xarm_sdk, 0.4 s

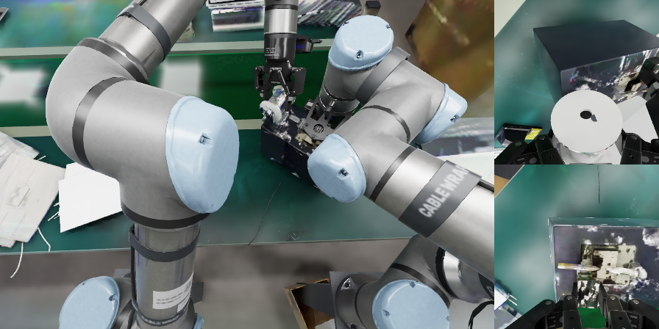R 410 -197 225, 19 -15 -97, 57 82 -1, 27. L 469 -69 247, -63 0 -77, -52 -74 43, 68. Camera 56 -1 747, 44 2 -90, 1 -100 -1
right.set_servo_cartesian([409.7, -196.8, 225.2, -179.3, 13.8, 145.2])
right.set_gripper_position(265)
left.set_servo_cartesian([468.6, -68.8, 246.9, 151.0, 27.9, -49.6])
left.set_gripper_position(662)

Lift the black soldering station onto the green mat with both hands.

right.set_servo_cartesian([374.2, -194.7, 221.5, -179.4, 13.8, 132.4])
right.set_gripper_position(3)
left.set_servo_cartesian([456.6, -88.0, 240.1, 152.5, 29.2, -62.1])
left.set_gripper_position(278)
